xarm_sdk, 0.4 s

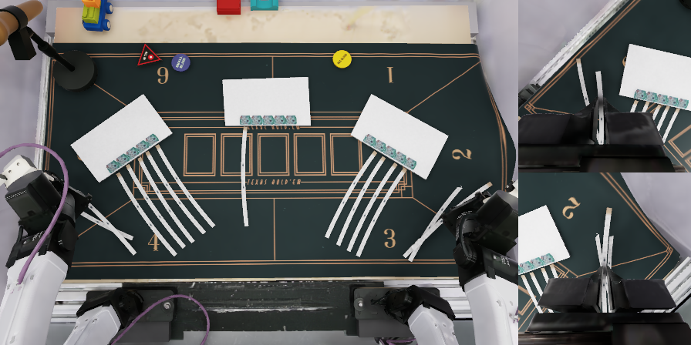R 210 -446 58, 41 -52 -75, -79 -62 0, 8. L 253 436 53, 43 45 -78, 74 -67 3, 9. Camera 209 17 813, 12 -1 -99, -1 -100 1
right.set_servo_cartesian([209.9, -446.4, 58.4, -179.8, -41.1, -52.2])
right.set_gripper_position(77)
left.set_servo_cartesian([252.9, 436.2, 52.9, 177.9, -38.5, 49.1])
left.set_gripper_position(82)

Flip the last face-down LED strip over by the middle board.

right.set_servo_cartesian([217.5, -446.3, 67.3, -178.8, -41.9, -53.2])
right.set_gripper_position(11)
left.set_servo_cartesian([259.2, 442.6, 66.3, 178.9, -40.8, 49.4])
left.set_gripper_position(14)
